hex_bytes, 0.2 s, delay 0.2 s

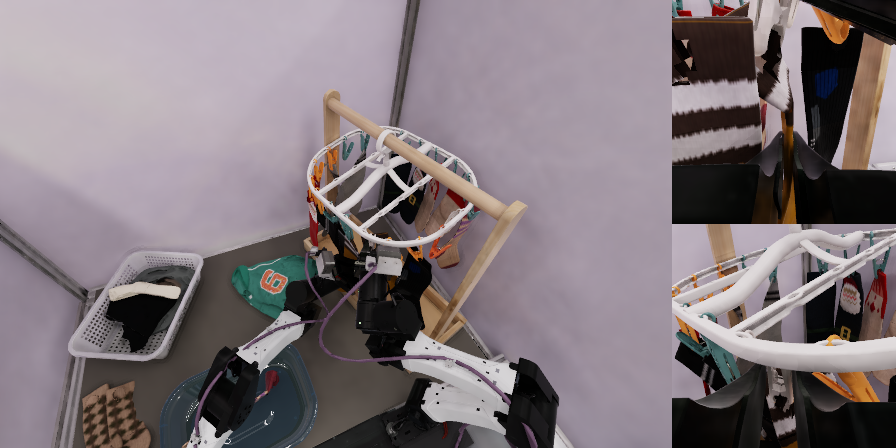R 84 517 429, 10 -37 92, 99 8 -8, 18. L 99 627 432, 84 -51 19, 21 -2 -98, 4. Camera 916, 0 73 68, 100 0 0

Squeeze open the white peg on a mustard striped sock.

7F77FC804800800800DB98958286D37FA7DA7E3FFF
